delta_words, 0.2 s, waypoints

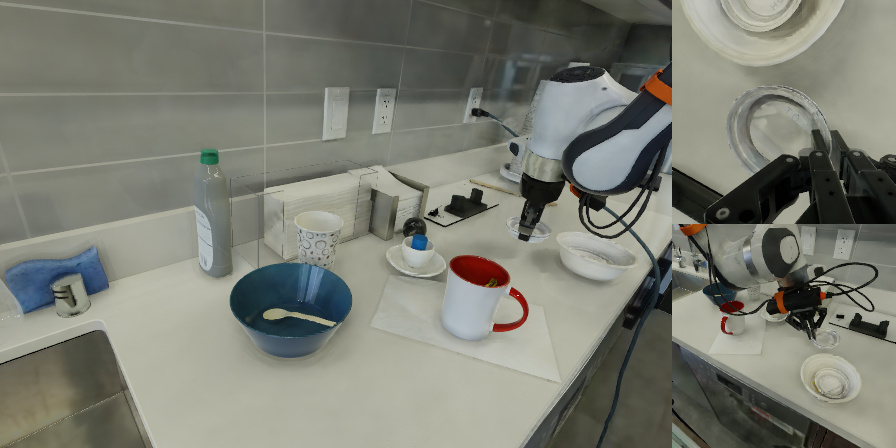R 437 324 696, 20 93 30, -51 36 -78, 11. Camera 393, 3 43 90, 100 -8 0

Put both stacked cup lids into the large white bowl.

R left 2 up 25 near 9 tipnear 1 ccw 1 tipleft 1 open 1
